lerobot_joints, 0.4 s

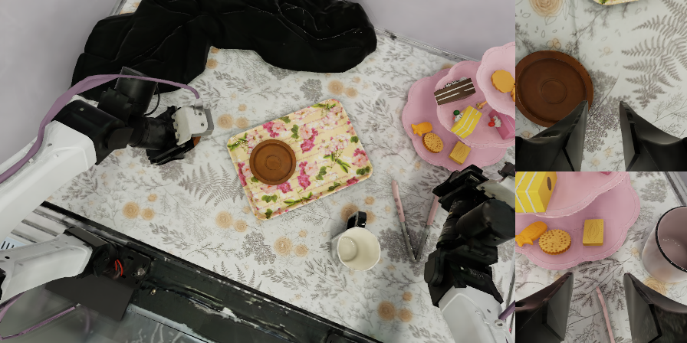R joints -1 86 36 27 15 5, 413 -345 120, 90 -26 -36, -28 -96 1, 49. L joints -7 81 50 -37 26 43, 278 227 80, 29 -46 -84, -81 -58 3, 30. Camera 153 2 765, 19 8 -98, 36 -93 0
{"right_j1.pos": -0.8, "right_j2.pos": 85.9, "right_j3.pos": 36.4, "right_j4.pos": 27.2, "right_j5.pos": 15.1, "right_j6.pos": 5.5, "right_grip.pos": 57, "left_j1.pos": -6.6, "left_j2.pos": 81.1, "left_j3.pos": 49.9, "left_j4.pos": -37.1, "left_j5.pos": 26.5, "left_j6.pos": 42.9, "left_grip.pos": 35}

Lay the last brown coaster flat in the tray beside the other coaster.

{"right_j1.pos": -0.8, "right_j2.pos": 85.9, "right_j3.pos": 36.4, "right_j4.pos": 27.2, "right_j5.pos": 15.1, "right_j6.pos": 5.5, "right_grip.pos": 58, "left_j1.pos": -2.8, "left_j2.pos": 78.4, "left_j3.pos": 47.2, "left_j4.pos": -34.1, "left_j5.pos": 25.5, "left_j6.pos": 41.0, "left_grip.pos": 35}
